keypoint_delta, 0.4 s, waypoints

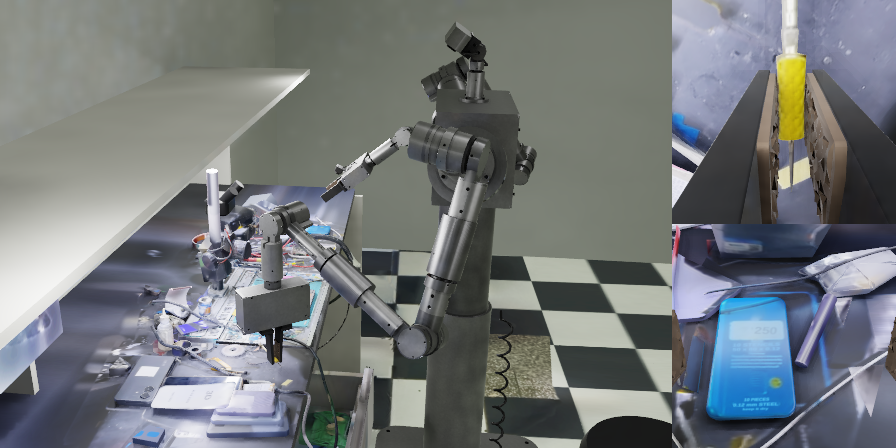R -23 715 2245, -76 63 13, 16 0 99, 78. L -130 804 1391, -1 100 1, 88 0 48, 9. Camera 843, 0 34 94, 100 0 0

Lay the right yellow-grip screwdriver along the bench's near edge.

R500500500500500499500500499 L515502497494500490506499509
